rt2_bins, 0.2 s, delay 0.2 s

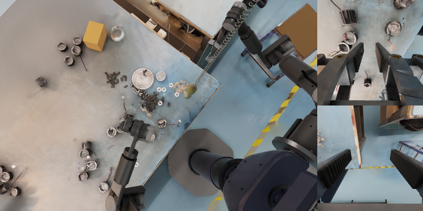R 447 -418 115, -6 -1 -100, -2 -100 1, 74. L 503 153 149, -1 7 -100, -97 -24 -1, 25. Camera 398 109 1376, 8 -11 -99, -76 -65 1

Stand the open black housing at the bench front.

0 128 128 128 128 128 128 1 139 137 116 126 128 64 171
